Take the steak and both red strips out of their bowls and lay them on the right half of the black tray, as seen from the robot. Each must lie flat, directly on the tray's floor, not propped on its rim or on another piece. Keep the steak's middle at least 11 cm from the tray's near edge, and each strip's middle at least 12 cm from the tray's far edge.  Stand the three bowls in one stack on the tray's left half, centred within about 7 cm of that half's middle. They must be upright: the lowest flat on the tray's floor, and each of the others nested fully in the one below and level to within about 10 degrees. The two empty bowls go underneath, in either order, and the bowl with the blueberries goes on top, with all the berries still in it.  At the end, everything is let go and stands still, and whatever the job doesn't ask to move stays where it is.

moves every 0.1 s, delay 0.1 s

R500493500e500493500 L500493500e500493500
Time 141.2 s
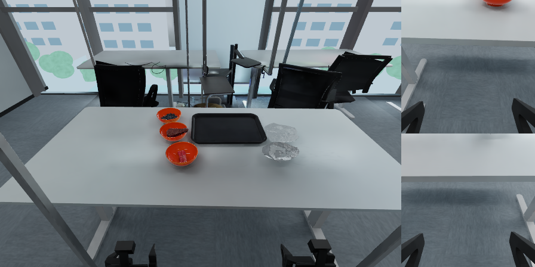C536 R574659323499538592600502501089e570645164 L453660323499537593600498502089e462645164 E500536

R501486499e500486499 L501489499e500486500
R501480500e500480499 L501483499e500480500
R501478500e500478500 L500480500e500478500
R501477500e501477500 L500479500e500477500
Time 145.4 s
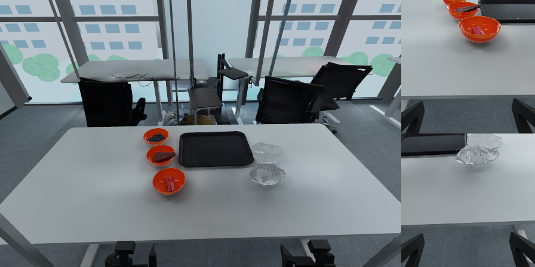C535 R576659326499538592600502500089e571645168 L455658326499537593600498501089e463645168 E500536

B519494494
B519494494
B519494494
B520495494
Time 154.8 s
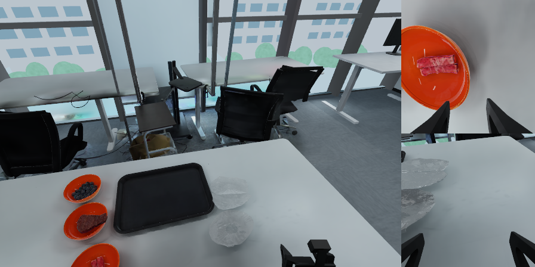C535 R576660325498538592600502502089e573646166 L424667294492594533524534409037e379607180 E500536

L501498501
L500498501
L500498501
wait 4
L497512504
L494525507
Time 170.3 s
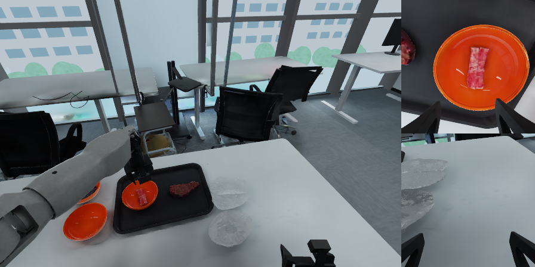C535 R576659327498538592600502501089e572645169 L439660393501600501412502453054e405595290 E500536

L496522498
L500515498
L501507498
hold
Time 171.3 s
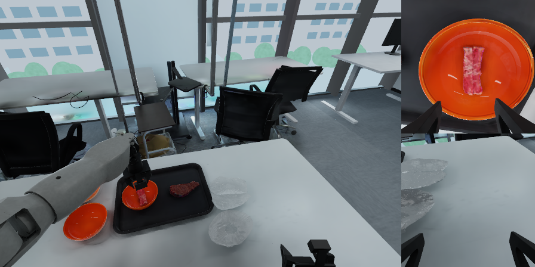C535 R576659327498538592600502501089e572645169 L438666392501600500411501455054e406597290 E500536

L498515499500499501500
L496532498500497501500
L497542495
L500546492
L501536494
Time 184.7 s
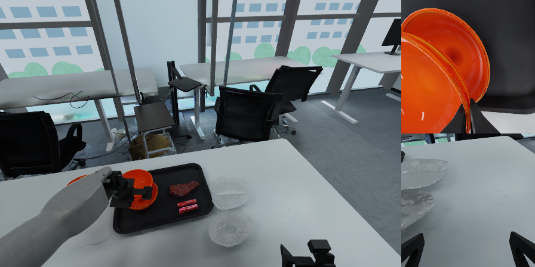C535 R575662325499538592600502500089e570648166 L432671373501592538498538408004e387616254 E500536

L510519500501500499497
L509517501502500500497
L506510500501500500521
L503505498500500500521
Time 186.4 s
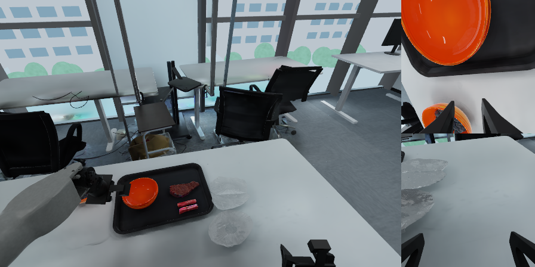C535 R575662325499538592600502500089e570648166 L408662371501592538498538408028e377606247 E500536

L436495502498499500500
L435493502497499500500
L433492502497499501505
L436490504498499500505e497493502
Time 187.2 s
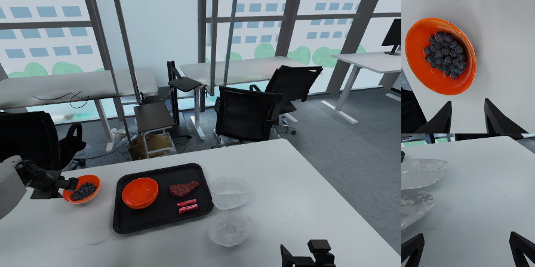C535 R575662325499538592600502500089e570648166 L366665374500594534500534406033e374601247 E500536

L507513504
L503504501
L500497501
L497496500
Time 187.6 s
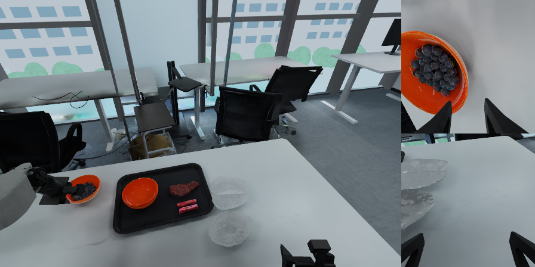C535 R575662325499538592600502500089e570648166 L369670374502594533499533406033e376604249 E500536

L499497500
L499498500
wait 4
L497511506
L493523511
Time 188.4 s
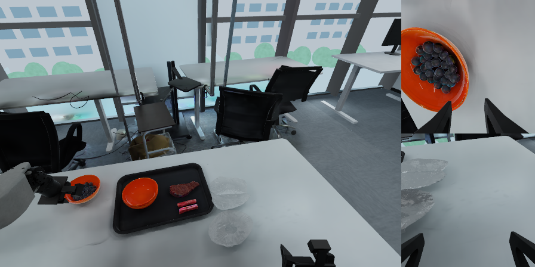C535 R575662325499538592600502500089e570648166 L368670375501594534499534406033e376604249 E500536

L496528512
L506531510499501500500
L507524509
L506516509
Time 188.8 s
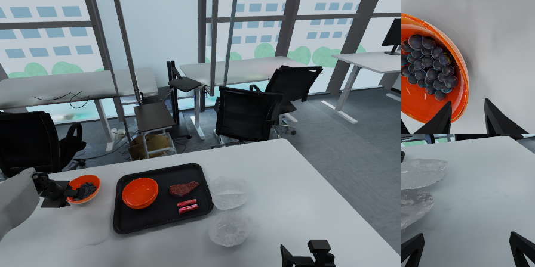C535 R575662325499538592600502500089e570648166 L366681378500594533498533406033e382608255 E500536

L503511507500500499496
L500511505
L500506503500500500468
L501502502500500500471
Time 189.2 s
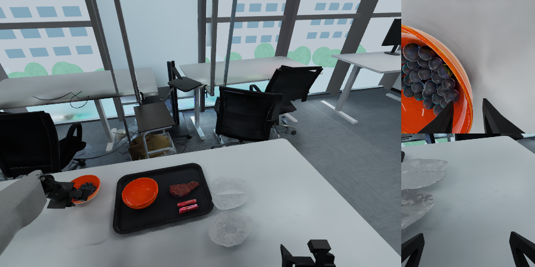C535 R575662325499538592600502500089e570648166 L366685380501594534499534406022e385610258 E500536

L503501501499500500486
L503500501
L504499501
L503500501
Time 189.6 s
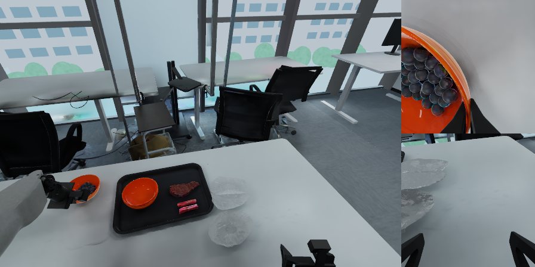C535 R575662325499538592600502500089e570648166 L366685381501594533499533406004e385610258 E500536

L502483500
L502466501
L502446501
L495431503
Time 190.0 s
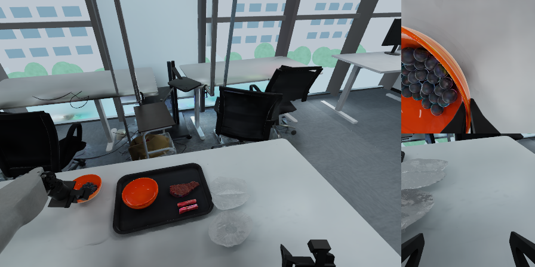C535 R575662325499538592600502500089e570648166 L369680379502595530498530405004e383608257 E500536

L509435500503499501497
L527445498
L550471494
L562492491
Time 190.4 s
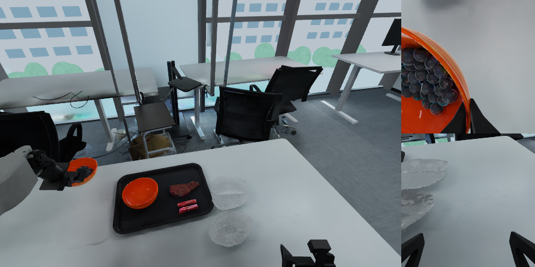C535 R575662325499538592600502500089e570648166 L374655380500594534500534406004e377602253 E500536

L566505487
L566505487e509516497
L564500490e511517500
L563498492
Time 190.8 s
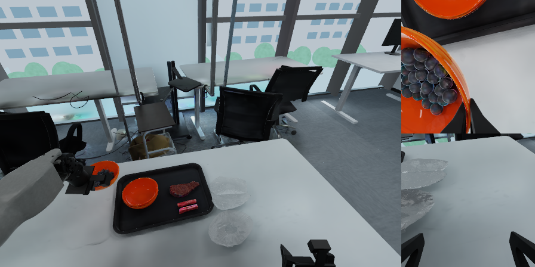C535 R575662325499538592600502500089e570648166 L403657374500595532500532405004e379607251 E500536

L562498493
L560501493
L547512497
L535521501
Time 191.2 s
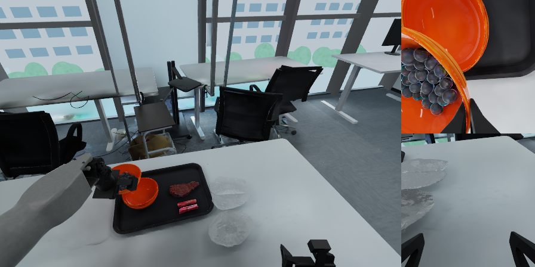C535 R575662325499538592600502500089e570648166 L423659371501595532499532405004e383612253 E500536

L519520504
L508518503
L499507503
L498501502
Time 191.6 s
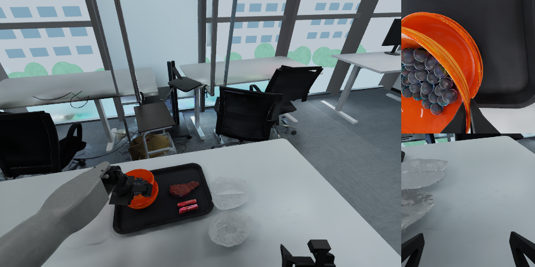C535 R575662325499538592600502500089e570648166 L432668372502595532499532405004e388617254 E500536

L497496502
L498495502
L498495502
L498496502
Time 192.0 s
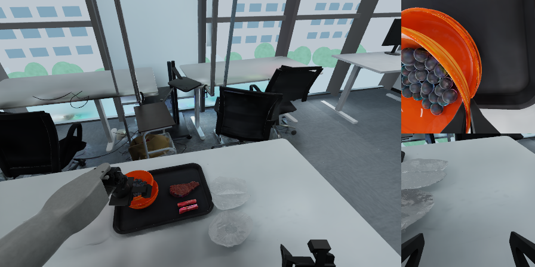C535 R575662325499538592600502500089e570648166 L431668372502595532499532405004e388617254 E500536

L498497502
L499498500
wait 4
L502505502501500500497
L505511504503500500497
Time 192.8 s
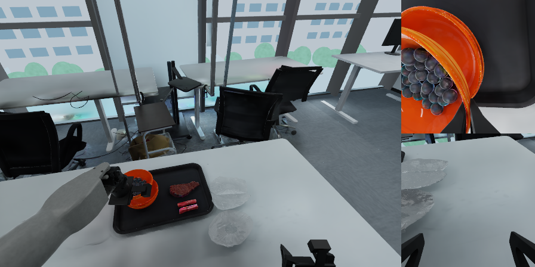C535 R575662325499538592600502500089e570648166 L431667373501594534499534406004e389618254 E500536

L507515504503500500497
L510518502502501500497
L510518501502501500497
L509515502
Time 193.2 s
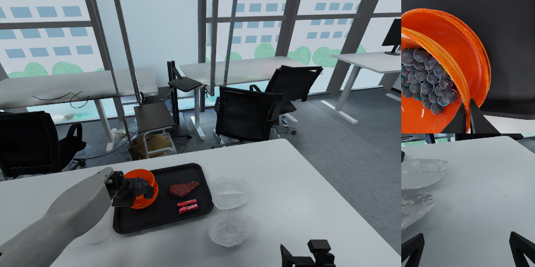C535 R575662325499538592600502500089e570648166 L433673374500592539499539408004e390620254 E500536

L506510501501500499521
L504503501501500499521
L502500500500500500516
L502501498
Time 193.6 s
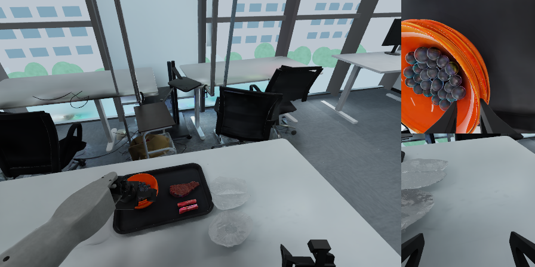C535 R575662325499538592600502500089e570648166 L434675375501591540499540409024e392621253 E500536

L502502498
L502502498
L502501498
L501486492
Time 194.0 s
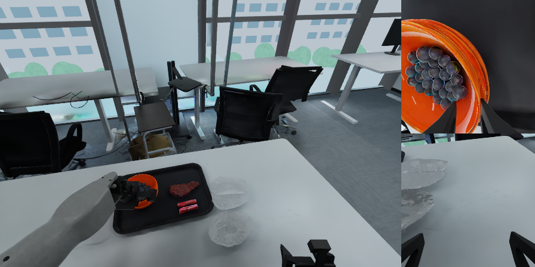C535 R575662325499538592600502500089e570648166 L434675375501592540499540408024e391621253 E500536

L500470487
L490458476499500500507
L478455470499499501507
L463468462497500502519
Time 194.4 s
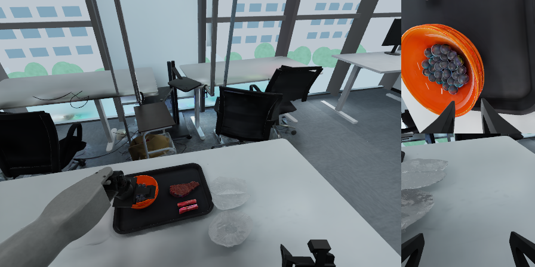C535 R575662325499538592600502500089e570648166 L433659368502591541499541409029e384615248 E500536

L455486457495500501516
L457498459494500501518
L461501463495500502511
L472499474497500501512
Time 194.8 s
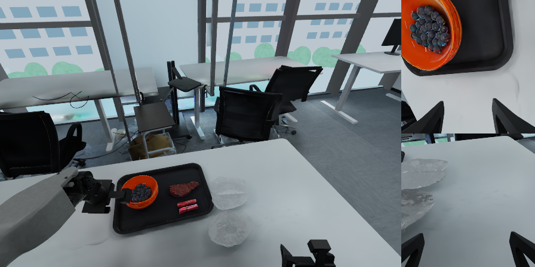C535 R575662325499538592600502500089e570648166 L417654354500593536499536407053e372604238 E500536

L481499479497501501507
L490501489
L497501494
L501501498
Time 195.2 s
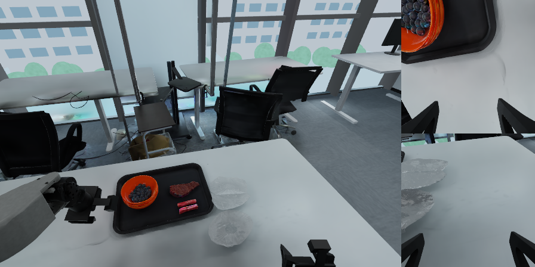C535 R575662325499538592600502500089e570648166 L412653350500594534499534406059e368598232 E500536

L501501498
L501502498
L501502498
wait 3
L519502506497497499500
L538504513495495498500
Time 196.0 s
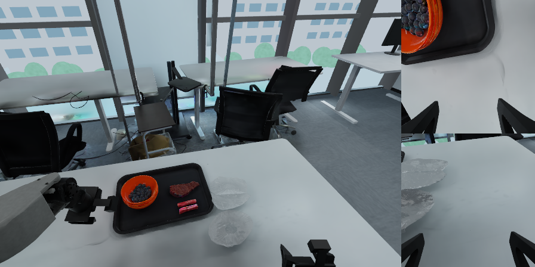C535 R574662325499538592600502500089e570648166 L412655349499595531500531405059e370601235 E500536

L560502524495494495493
L566498528495494494493
L566497530495493495491
L566498531495492496495e546524553
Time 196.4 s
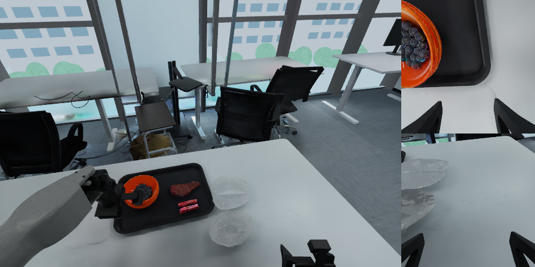C536 R573663323499538592600502500089e569650164 L434660354502598522509522403050e381614247 E500536

L569499530494492496492e549519553
L572499530493492495495e551514554
L573499531493492495493e553509553
L572498532493492495500e555505552
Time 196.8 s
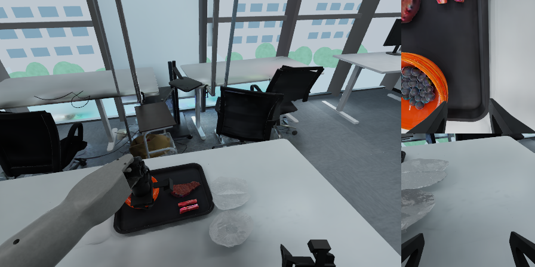C536 R573663323499538592600502500089e569650164 L454662361504599513519512403041e395620262 E500536

L568503530493493496494e556504546
L565509529494493496500e557503541
L551523524496495497500e551508527
L539535519497497498500e546512516
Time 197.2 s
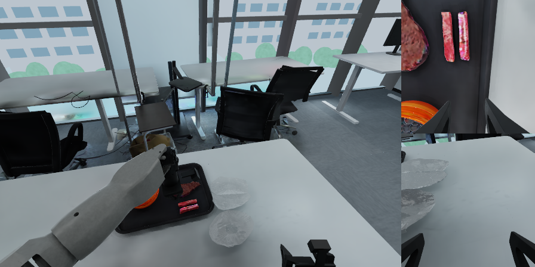C536 R573663323499538592600502500089e569650164 L477666371508600505528503404034e414623277 E500536

L522541512
L511543506
L504535503
L503526502
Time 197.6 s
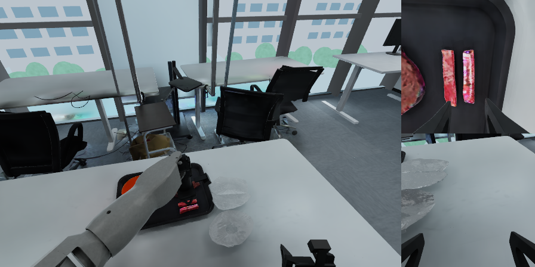C535 R575662325499538592600502500089e570648166 L487682377509600503530500404034e429626281 E500536

L502510503
L500501502
L500497502
L499497502
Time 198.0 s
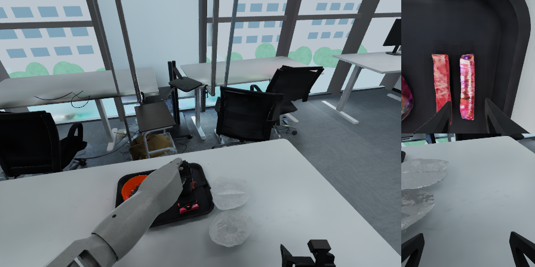C535 R575662325499538592600502500089e570648166 L487686377509600502530499405034e432628281 E500536

L500497502
L499496502
L500497502
L500497502
L499498501
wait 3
L503504497500500502500
L505508494499500503500
L505511495499500503500
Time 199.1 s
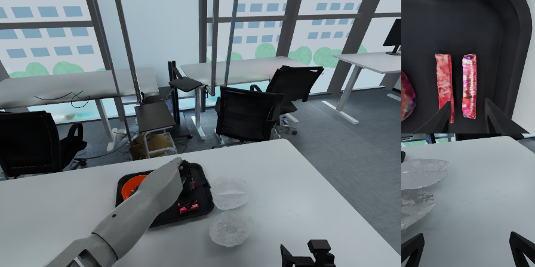C535 R575662325499538592600502500089e570648166 L487686377508600502530500405034e432628281 E500536

L507511497499500502500
L503510499499500502500
L500510498499500503500
L499507499499500503500e510505498
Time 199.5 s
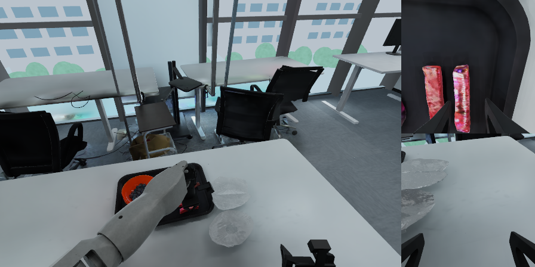C535 R575662325499538592600502500089e570648166 L490690376505600501529500404034e435629281 E500536

L500504499499500503500e511505498
L505503495499500502487
L504505490498500502487
L501504492498500501494
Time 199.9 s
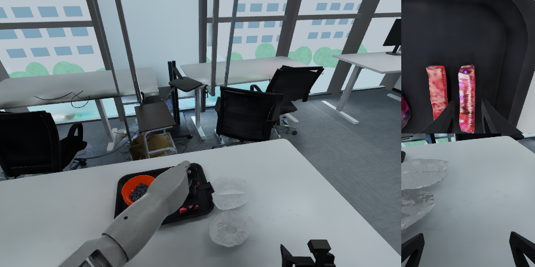C535 R575662325499538592600502500089e570648166 L489691377500600502530502405020e437630281 E500536

L500503494
L499502496506500503500
L499500497514500505500
L499501496517500506510e499523469
